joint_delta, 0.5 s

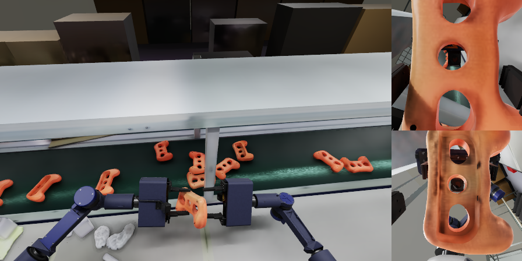R joints -85 80 73 -83 108 81 29, 357 -39 221, -10 99 11, -58 3 -81, 81. L joints 70 82 -55 -90 -92 55 124, 362 28 220, 5 -99 -10, -60 5 -80, 69. Base. Camera 45 -3 794, 76 0 -65, 0 -100 0

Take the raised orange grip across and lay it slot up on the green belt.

R496523481485478475510471 L500500500500500500499484 B500500500
